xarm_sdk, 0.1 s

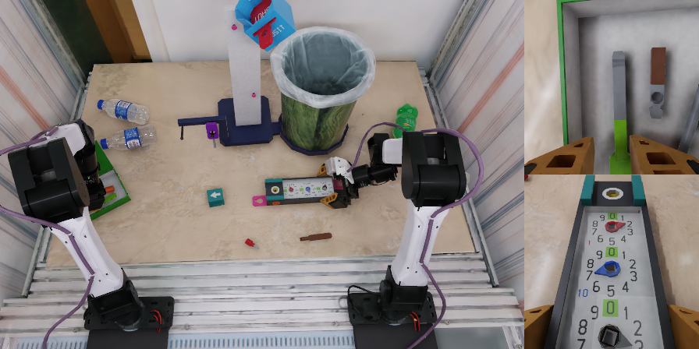R 319 -175 23, -2 86 -50, 100 4 3, 68. L 278 450 26, -32 20 -93, 83 53 -17, 18. Camera -168 -5 967, 49 0 -87, -2 -100 -1
right.set_servo_cartesian([318.7, -175.0, 23.0, 177.1, -59.7, 94.9])
right.set_gripper_position(623)
left.set_servo_cartesian([277.6, 450.2, 25.9, -169.4, -19.3, 118.8])
left.set_gripper_position(167)

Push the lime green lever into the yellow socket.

right.set_servo_cartesian([318.8, -176.9, 21.2, 177.3, -58.5, 95.0])
right.set_gripper_position(245)
left.set_servo_cartesian([279.1, 451.8, 15.8, -169.7, -18.3, 119.1])
